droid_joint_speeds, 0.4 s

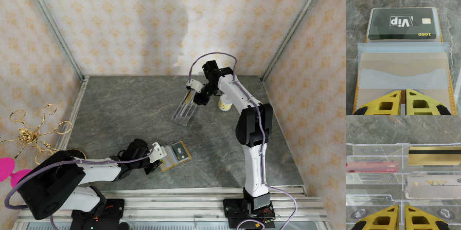R joints 16 131 122 -64 -17 -44, 479 -113 103, 18 36 -91, 89 -45 0, 2. L joints -38 82 18 21 17 18, 202 57 17, 32 -67 -66, -90 -43 -1, 0. Camera -100 21 829, 56 -2 -83, 0 -100 2

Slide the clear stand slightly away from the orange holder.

[-0.05, -0.03, -0.04, -0.02, -0.02, -0.06, 1.00, 0.00, 0.00, 0.00, 0.00, 0.00, 0.00, 1.00]
